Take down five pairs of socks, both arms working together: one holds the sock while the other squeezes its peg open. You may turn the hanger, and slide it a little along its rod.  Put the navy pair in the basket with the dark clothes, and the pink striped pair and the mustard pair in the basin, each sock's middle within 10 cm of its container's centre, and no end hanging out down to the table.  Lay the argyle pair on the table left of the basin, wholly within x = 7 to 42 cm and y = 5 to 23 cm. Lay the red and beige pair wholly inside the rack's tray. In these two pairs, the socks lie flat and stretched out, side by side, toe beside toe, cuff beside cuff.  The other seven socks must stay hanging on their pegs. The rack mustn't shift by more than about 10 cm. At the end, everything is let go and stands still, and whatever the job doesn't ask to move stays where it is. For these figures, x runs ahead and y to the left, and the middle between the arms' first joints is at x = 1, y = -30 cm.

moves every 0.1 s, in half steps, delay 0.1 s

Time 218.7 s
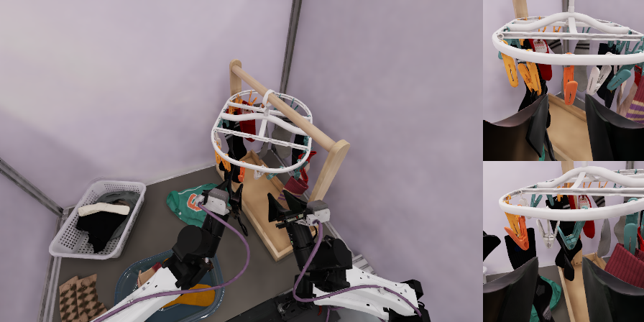C547 R530626339472463589593514535046 L498624345534466588593500464040

L499504502
L499504502
L500504500
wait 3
L510506524
L522510546
L529506562
L527488561
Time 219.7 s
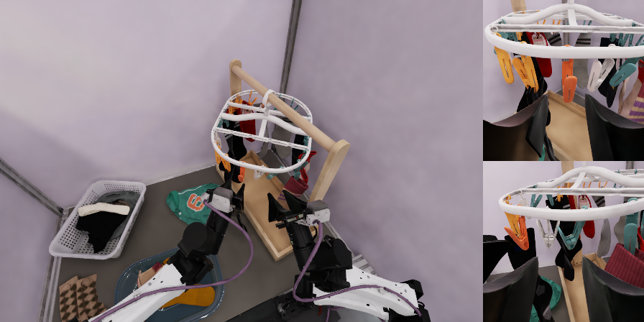C547 R530626339472463589593514535046 L501629351534469589594501465040

L520470550504502495500
L519458543507504494500
L513460527504504495500
L508472512503504497500
L504480500501504498460
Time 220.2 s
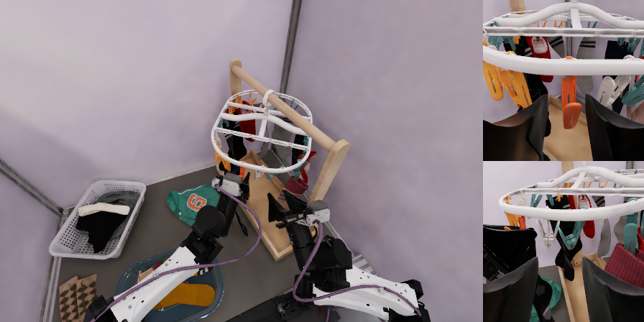C547 R530626339472463589593514535046 L504628359532468589594501466040

L506476496503506497460
L506476496503506497475
L512472492504508495487
L510470491504506495488
L509472493504506495488
